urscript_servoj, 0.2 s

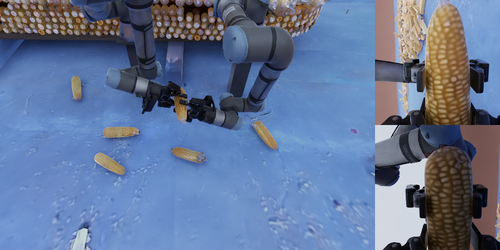R joints -269 -173 -108 8 -26 183, -456 59 366, -5 90 44, -2 43 -90, 57. L joints 111 -149 -127 39 149 37, -414 41 358, 5 -90 -44, -3 44 -90, 51. Camera -1083 25 1047, 61 -1 -79, 0 -100 1
servoj([-4.6905, -3.0265, -1.8905, 0.1443, -0.4554, 3.2022]) # right
rq_move(89) # right
servoj([1.9456, -2.6012, -2.2223, 0.6831, 2.5926, 0.6411]) # left
rq_move(106) # left

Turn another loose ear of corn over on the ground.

servoj([-4.6903, -3.0265, -1.8905, 0.1443, -0.4571, 3.2022]) # right
rq_move(209) # right
servoj([1.9452, -2.6012, -2.2224, 0.6816, 2.5920, 0.6408]) # left
rq_move(224) # left
